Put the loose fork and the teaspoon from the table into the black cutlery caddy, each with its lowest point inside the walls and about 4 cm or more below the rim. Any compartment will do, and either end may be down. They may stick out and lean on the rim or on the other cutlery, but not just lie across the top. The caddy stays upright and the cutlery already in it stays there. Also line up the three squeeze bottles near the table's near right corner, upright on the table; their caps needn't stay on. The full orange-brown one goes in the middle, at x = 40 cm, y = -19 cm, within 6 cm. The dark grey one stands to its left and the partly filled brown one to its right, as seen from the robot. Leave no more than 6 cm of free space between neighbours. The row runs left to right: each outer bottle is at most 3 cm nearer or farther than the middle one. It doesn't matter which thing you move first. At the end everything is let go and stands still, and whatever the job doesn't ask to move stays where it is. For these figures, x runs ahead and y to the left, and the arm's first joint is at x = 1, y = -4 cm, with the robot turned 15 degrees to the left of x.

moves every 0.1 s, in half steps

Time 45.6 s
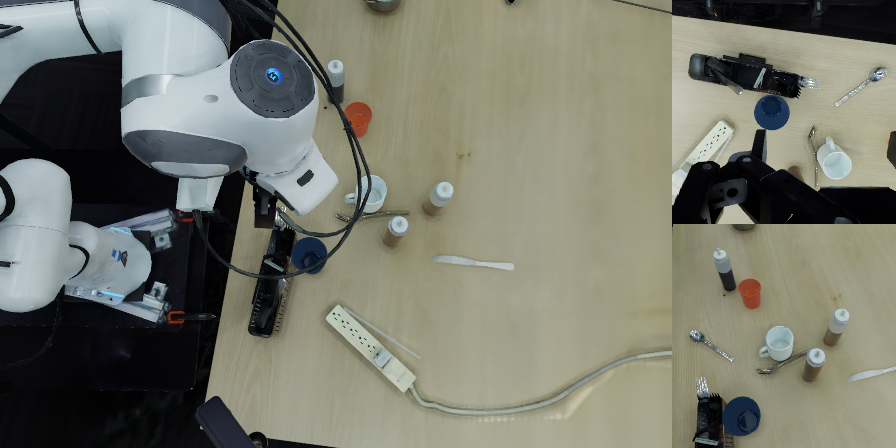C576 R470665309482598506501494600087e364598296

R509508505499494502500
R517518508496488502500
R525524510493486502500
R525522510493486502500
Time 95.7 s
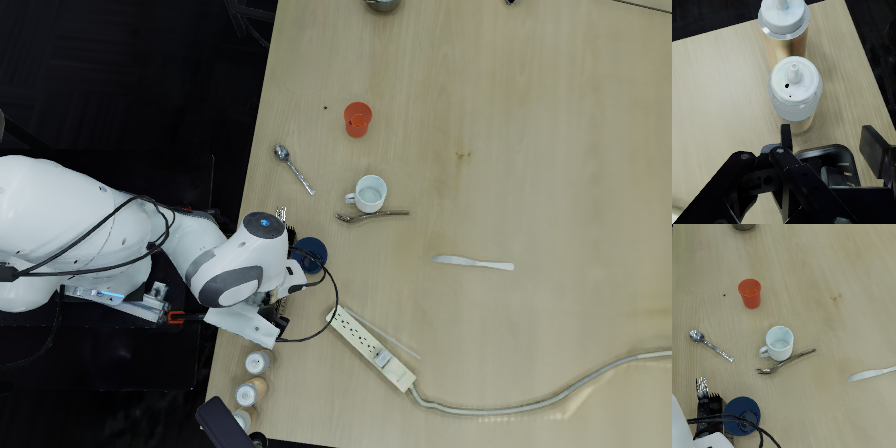C576 R453748253482583448409506541049e393601291

R476480567503528487490
R473486568504530485500
R473486568504530485500
R476484570504530485500
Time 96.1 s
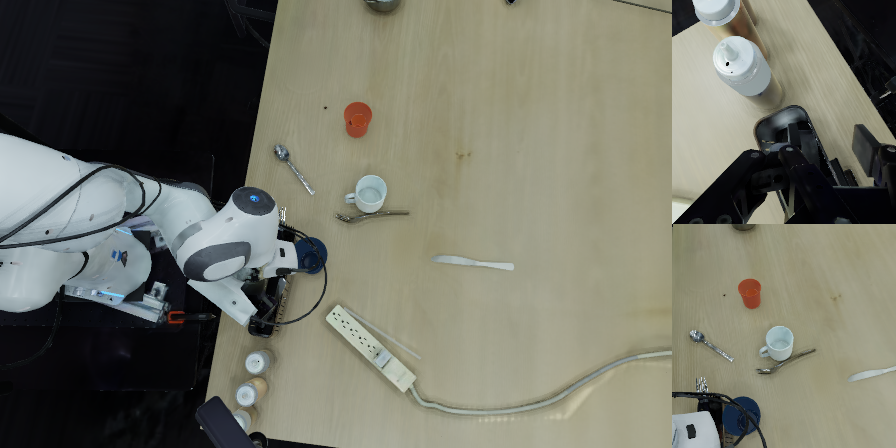C576 R448745267481587454421514560043e384599294

R477486569502530484500
R477486569502530484500
R478488571504530485500
R482488572504532485500
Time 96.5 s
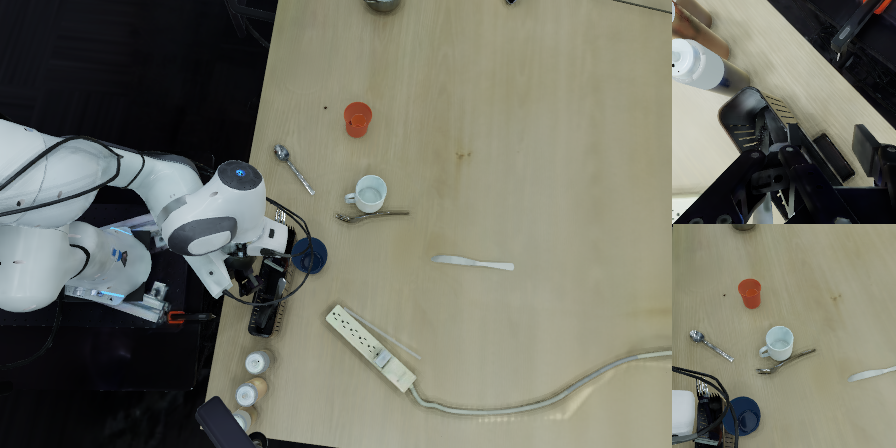C576 R444742281482590460439521576043e376598295

R485490572504532485500
R492496572504530485500
R497500573504530485500
R508508572502530484500
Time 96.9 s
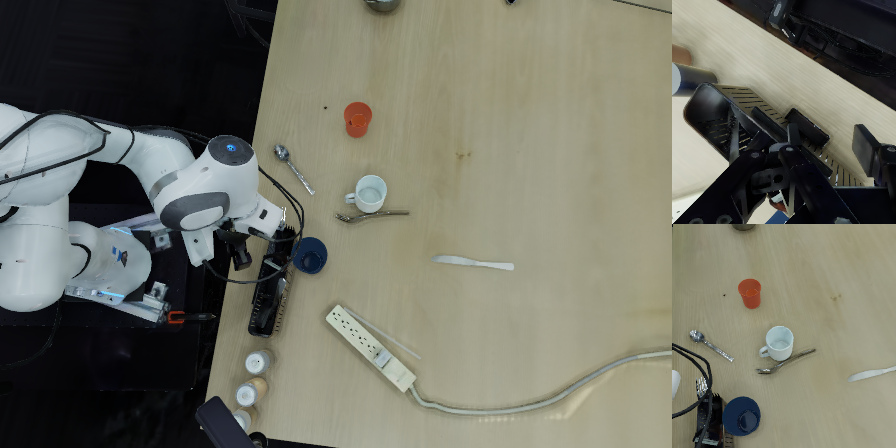C576 R443742296484593466460525588043e372598297

R513516571502530484500
R519524567504530485500
R520528569504532485500
R522528567504532485500
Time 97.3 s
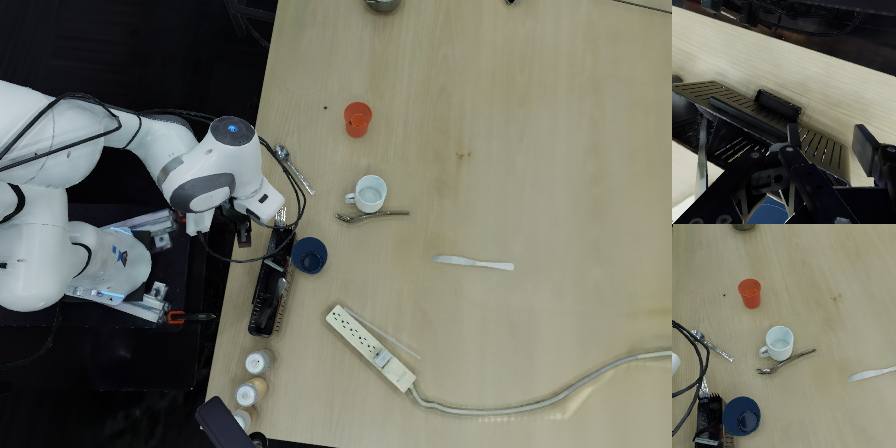C576 R446746309487595471485527595043e378599300

R520528569504530485500
R520530566504530485500
R521530564502530484500
R522530563502530484500
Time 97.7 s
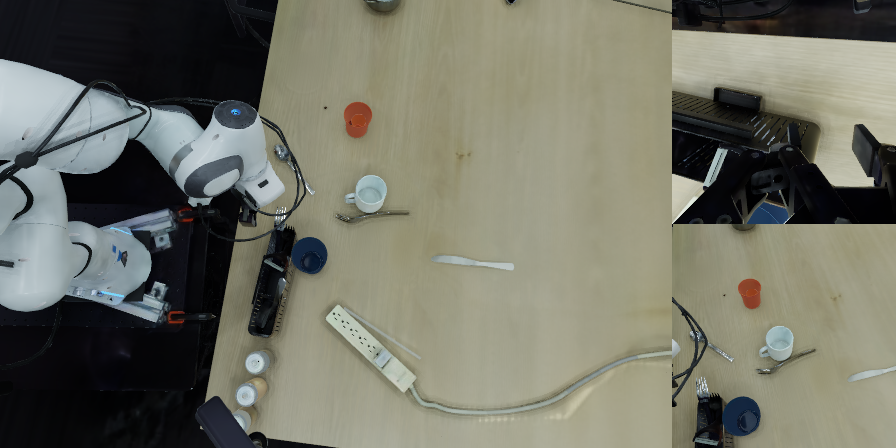C576 R450752323492597476509525596043e387600303

R524530564502530484500
R524532561504530485500
R524532564502528484500
R524534561502528484500
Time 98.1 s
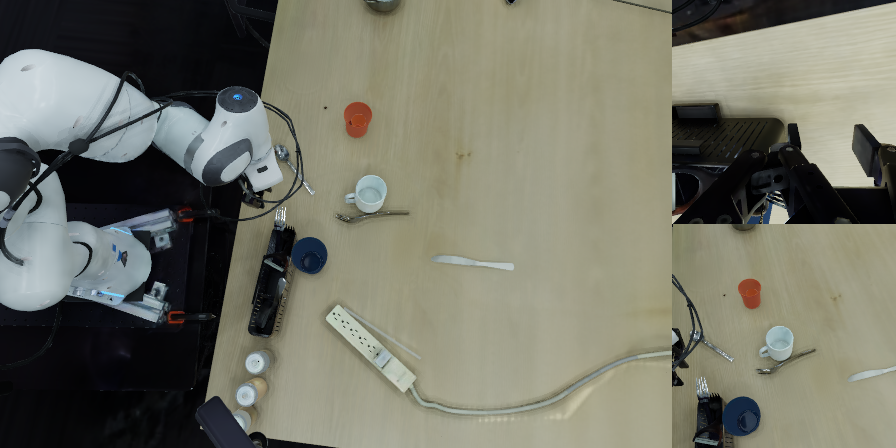C576 R455758336498598479533520592043e397604307

R525532562502530484500
R525532562504530485500
R526532561502530484500
R524532561502530484500
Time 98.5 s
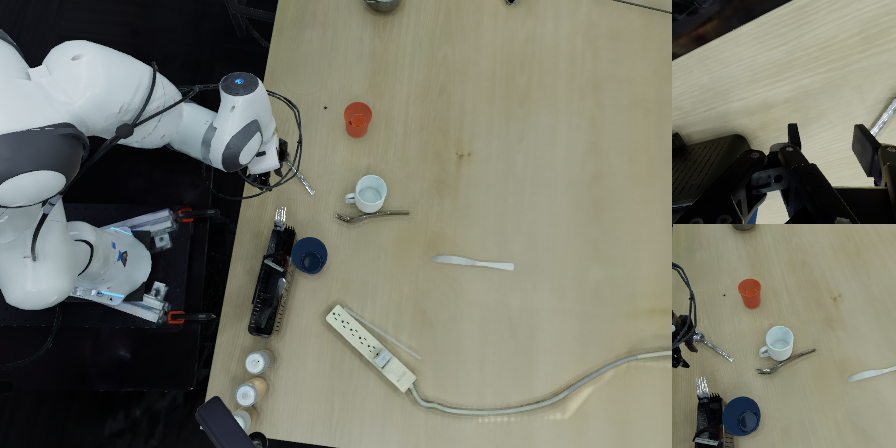C576 R459764348505598481555513583043e406608312

R525532562502530484500
R516520538502516491500
R515518529500514493500
R515516529500518490500
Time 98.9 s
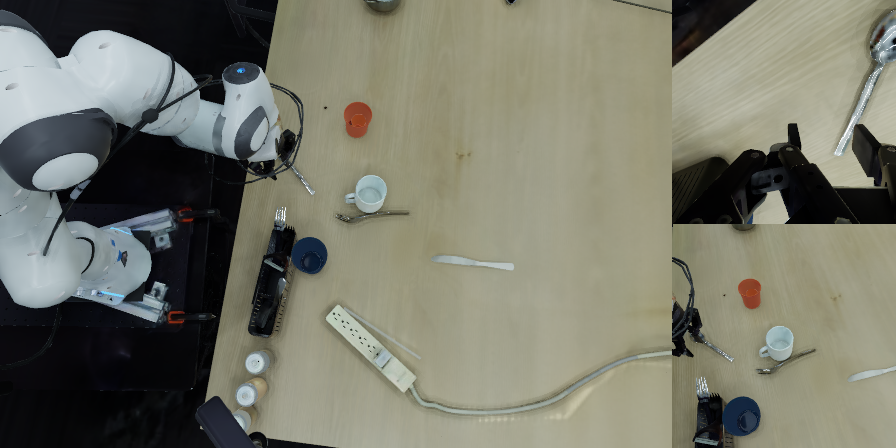C576 R463769357509598481567508573043e411612318

R515522542501518488500
R508518526499510494500
R510510513501508496500
R512506514501510496500
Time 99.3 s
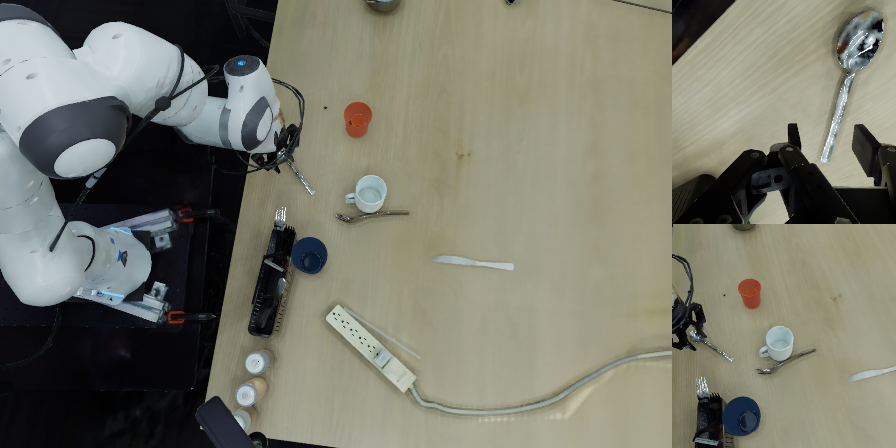C576 R465771362512597481574504567043e413615322

R507512523501508496500
R505512519501506496500
R507508513501506496500
R507506510501506496500
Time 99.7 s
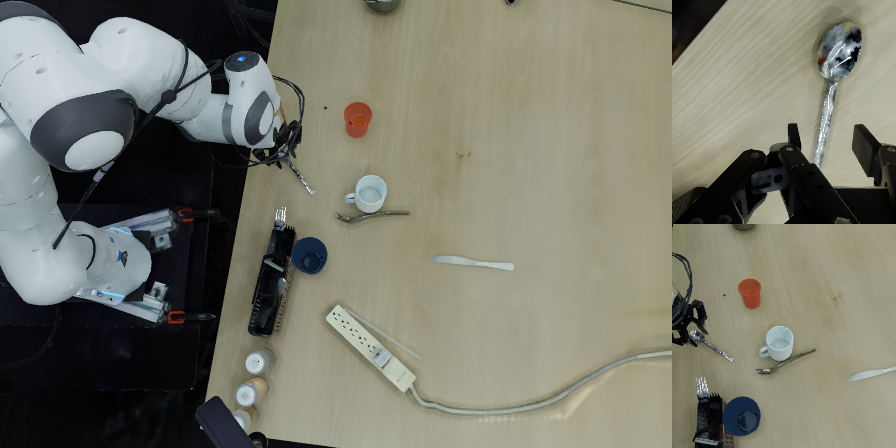C576 R465773365514597481577502564043e414617325

R506508515500506497500
R506510515500506497500
R505506509
R503504502
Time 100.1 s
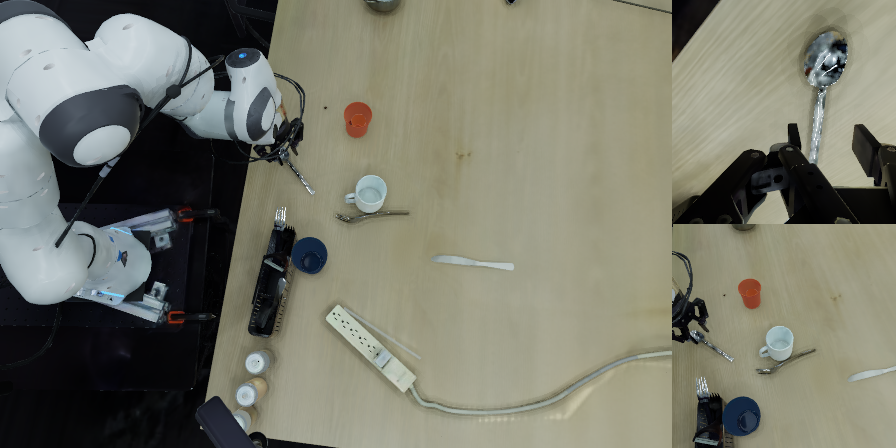C576 R466774367515597480579501561043e414619327

hold
hold
hold
hold
R499506502501500498484
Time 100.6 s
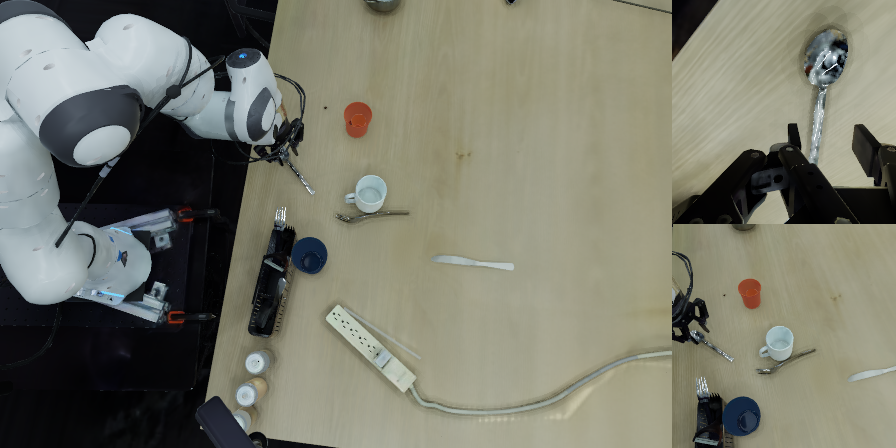C576 R466774367515597480579501561042e415619327

R500512503501500498484
R502516501500500500487
R503516500
R504514501
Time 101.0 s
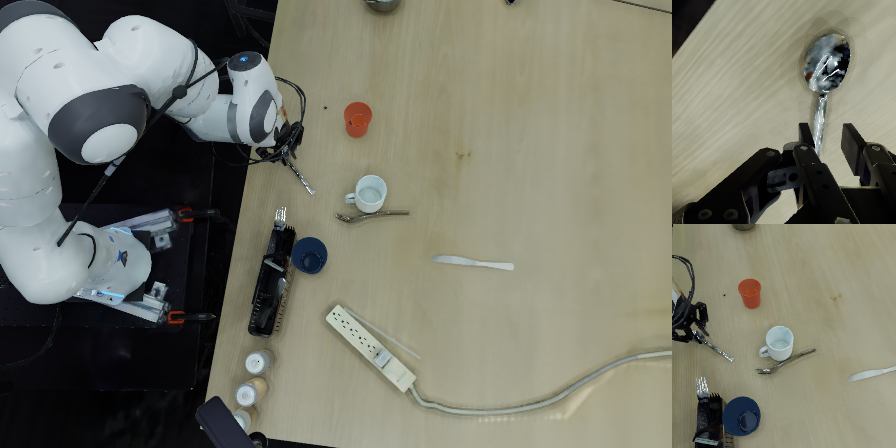C576 R467777367515597480579501561027e416620328

R502516501
R500516503
R502512501
R502510501
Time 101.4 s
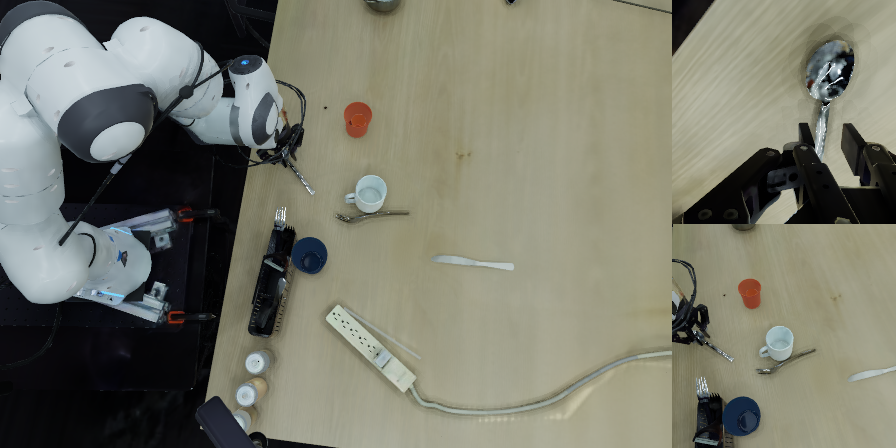C576 R466780367515597480579501561027e417623330

R502512501
R502516501
R502518501
R503514502
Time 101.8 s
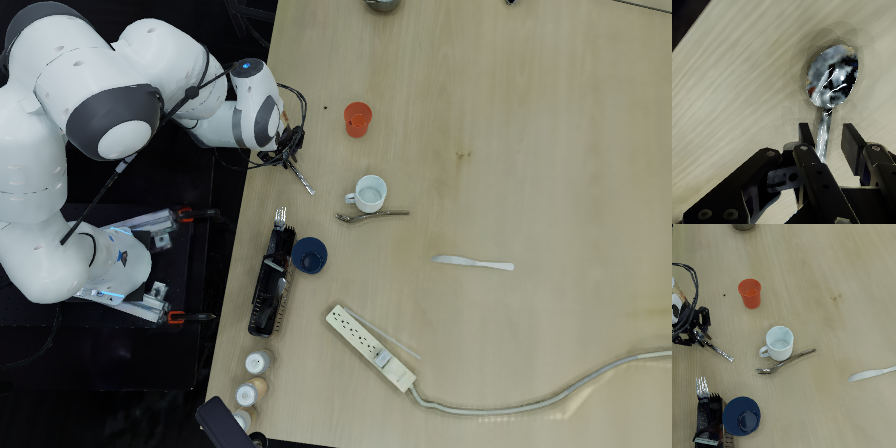C576 R467783367515597480579501561027e419624331

R502514501
R502510501500500497500
R502512501
R500512503
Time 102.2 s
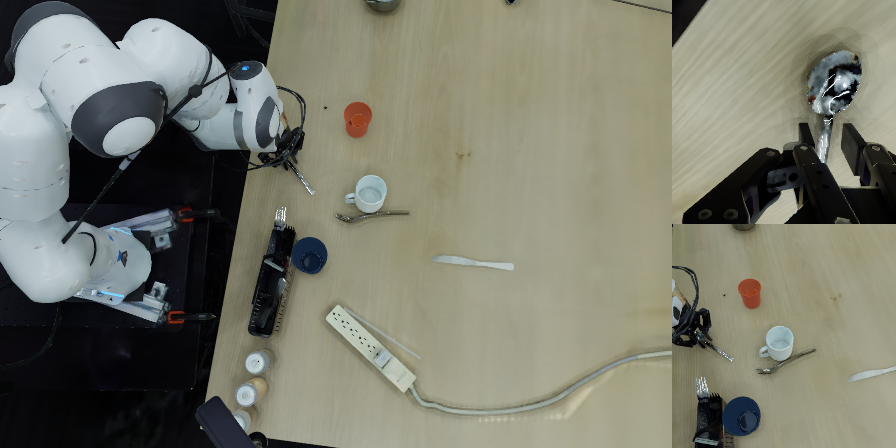C576 R466785367516597480579500561027e419626333

R502512501
R503510500
R502510501
R500510503
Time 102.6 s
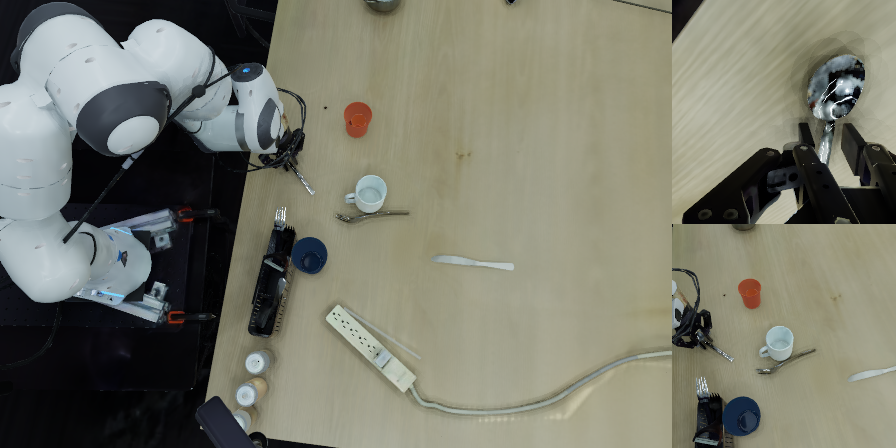C576 R467787367516597480579500561027e420627334

R500500500
hold
R500498500
hold
R498500499500500500472
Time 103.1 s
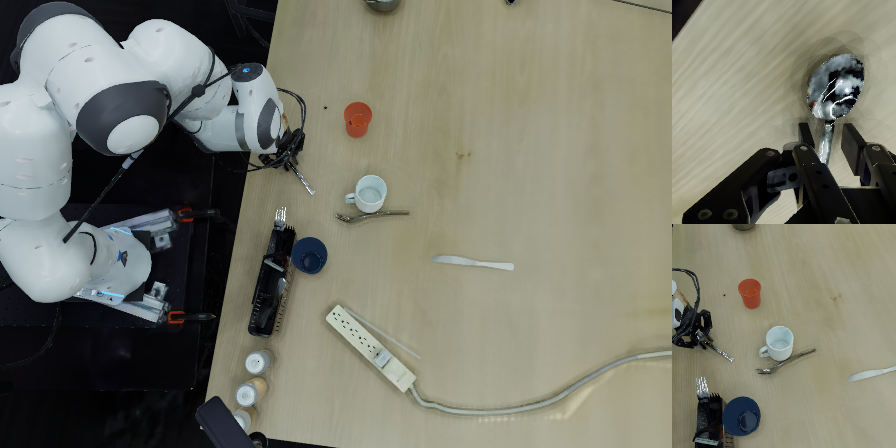C576 R467787367516597480579500561028e420627334

R498500499500500500472
R500500500500500500475
R500498500500500500485
R500498500500500500491
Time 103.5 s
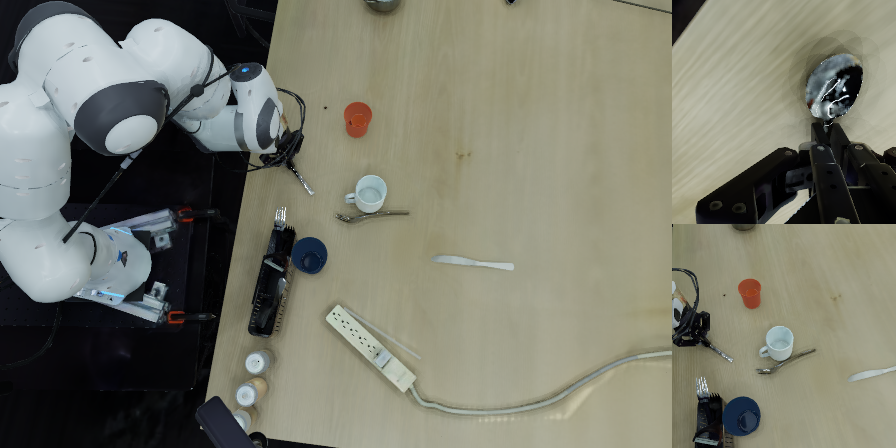C576 R466786367516597480579500561009e419626333

R500498500500500500491
R500498500500500500491
hold
R498474499
R497450498500498503491
R490428493502496507491
R485430491504496511491
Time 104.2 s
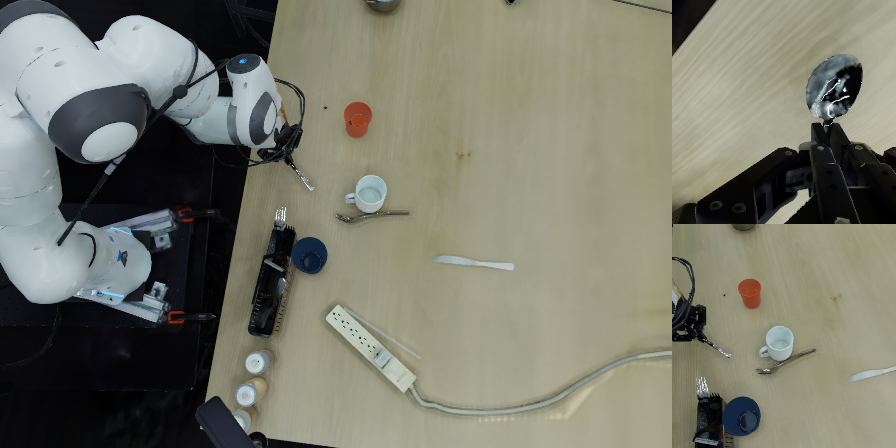C576 R466776367514597481578501563009e415619327

R481434488506494515491
R480436487505492516491
R480434487507492518491
R475434486507492518491
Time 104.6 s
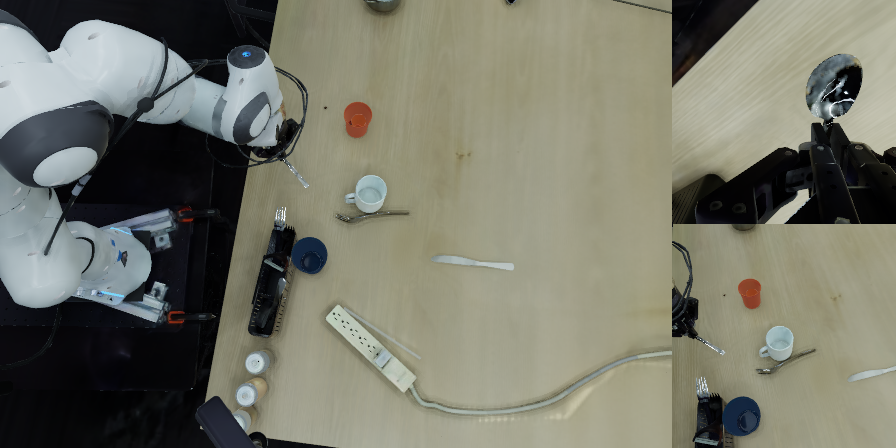C576 R463762364505599486574506567009e408611317

R474434488508492519491
R475434486508490519491
R475434486508490519491
R475436486508490519491
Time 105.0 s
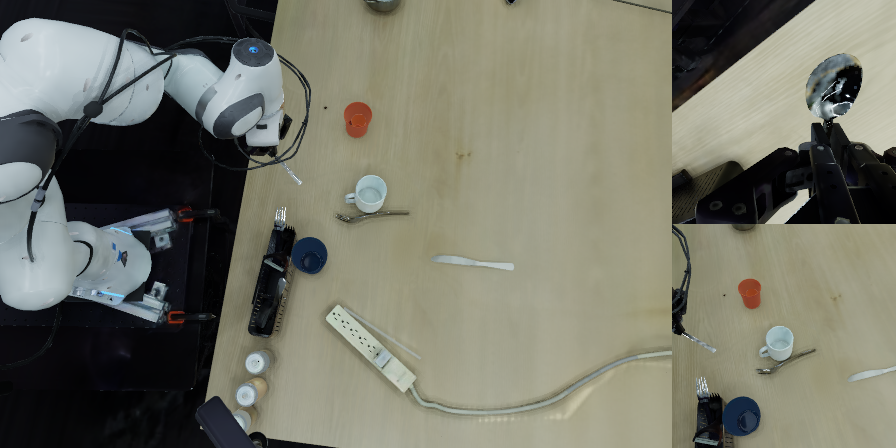C576 R458749361493599491567512573009e398604311

R475436486508490519491
R477436484510490520491
R477436480509490522491
R477436480509490522491
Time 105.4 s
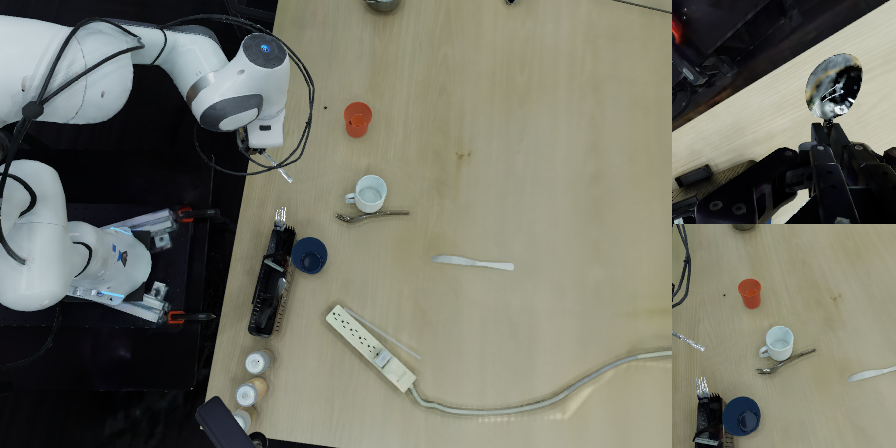C576 R454736357479598496560516579009e388601307

R479438479508490519491
R477438477510490520491
R479440471509488522491
R480440470510488523491
